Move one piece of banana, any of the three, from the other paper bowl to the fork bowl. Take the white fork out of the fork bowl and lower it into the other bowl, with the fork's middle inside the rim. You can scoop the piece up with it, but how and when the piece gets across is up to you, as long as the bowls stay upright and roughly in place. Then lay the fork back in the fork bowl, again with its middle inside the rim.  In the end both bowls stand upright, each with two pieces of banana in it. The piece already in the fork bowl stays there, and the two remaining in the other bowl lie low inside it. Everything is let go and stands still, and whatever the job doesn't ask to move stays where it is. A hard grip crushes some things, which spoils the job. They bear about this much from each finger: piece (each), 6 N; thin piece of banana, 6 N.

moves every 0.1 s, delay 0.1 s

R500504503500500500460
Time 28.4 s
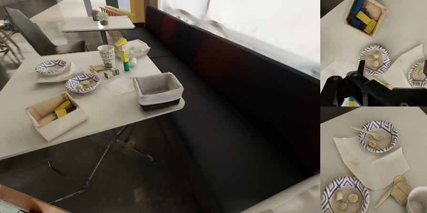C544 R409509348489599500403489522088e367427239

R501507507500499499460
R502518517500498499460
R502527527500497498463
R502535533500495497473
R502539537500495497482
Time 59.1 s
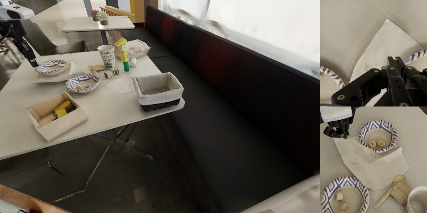C544 R362573387498600501421498561008e365434295

R470501516499479497491
R478500513498483497491
R476500514498482497491
R475500515498481497491
R479503513499483497491
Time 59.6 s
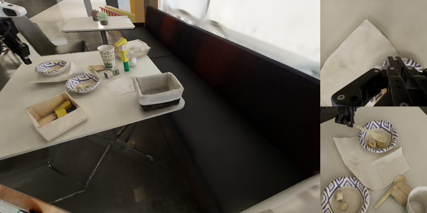C544 R351573393498600501409498542008e362436299

R483506510499486497491
R492516505499491497491
R499524501498494497491
R503529499499496497491
R504531499500498498491
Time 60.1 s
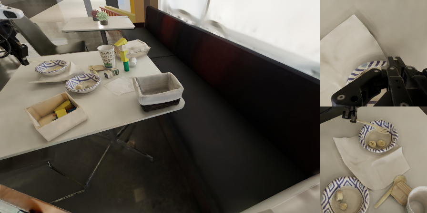C544 R345577395498600499405498530008e360439303

R503528500
R503523500
R503515500
R502508500
R502503499
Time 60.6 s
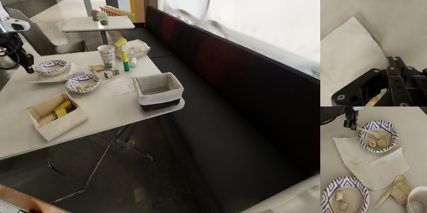C544 R345586394499600499405499530008e359443308

R502501498
R502501498
R502501498
R502501498
R502501498
R502501497501498499521
R502500497501499499521
R502500497500499499521
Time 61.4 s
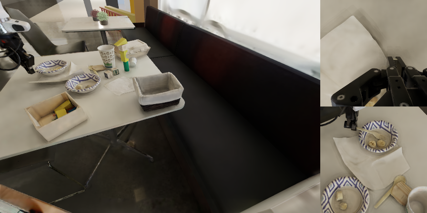C544 R346587394499600500404499529013e359443308

R501499498500499499512
R501498499
R501497499
R500497499
R500497499
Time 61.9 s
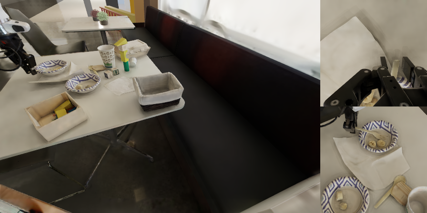C544 R346587394500600500404500528030e359443308

R500497499
R500498499
R500498499
hold
R500493499
R500487499
R500470499
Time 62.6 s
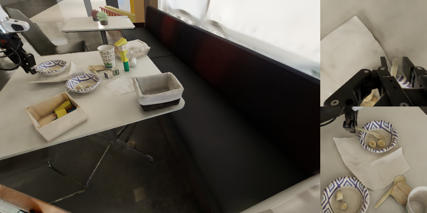C544 R346586394500600500404500528030e359442307

R501454498
R501441497499501499540
R501434496499501499540
R501445496499501499540
R501459495498501500540
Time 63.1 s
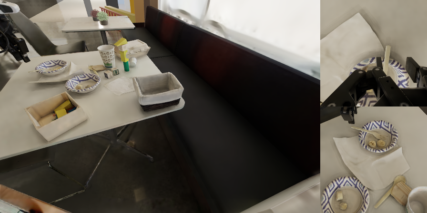C544 R346569395500600501404499527047e361437299

R502479496498501500536
R502493496498501500528
R502501498498501499519
R501503498498501499510
R501502499
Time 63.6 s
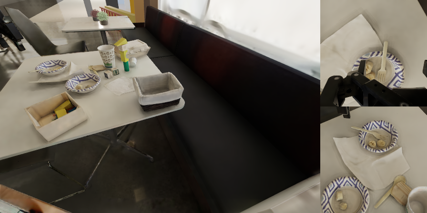C544 R346561394500600502404499527087e362433293

hold
hold
hold
R500501502
R499501503
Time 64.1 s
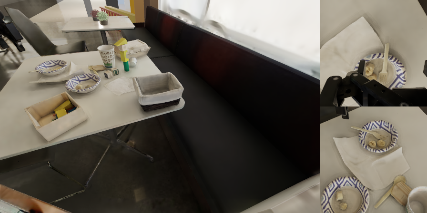C544 R346561393500600500404500528088e362433293

R499501503
R499501503
R500501503
R500501503
R500501502
hold
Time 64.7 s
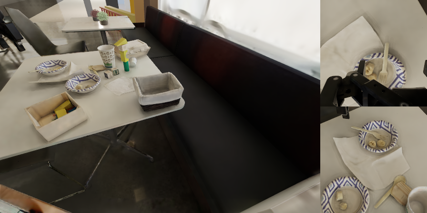C544 R346561394500600500404500528088e362433293

hold
hold
hold
hold
hold
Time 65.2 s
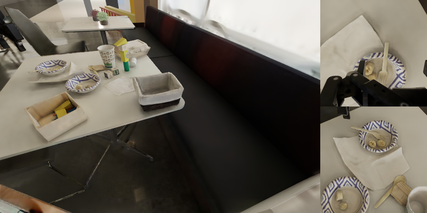C544 R346562394500600500404500528088e362434294

hold
hold
hold
hold
hold
